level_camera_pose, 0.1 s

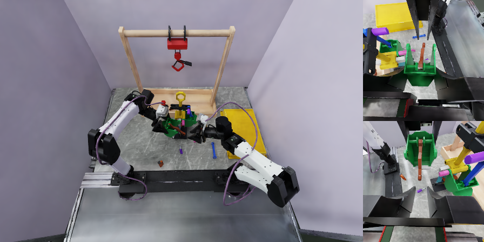R 53 753 377, -93 27 25, 28 8 96, 34. L -71 724 414, 86 43 -25, -26 -6 -97, 70. Camera 968, 0 85 53, 100 0 0
R513688344407527525528508596034 L482681353586543475474494403070

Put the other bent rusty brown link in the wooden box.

R513687344406525524526507596034 L482681353587543475474494403028
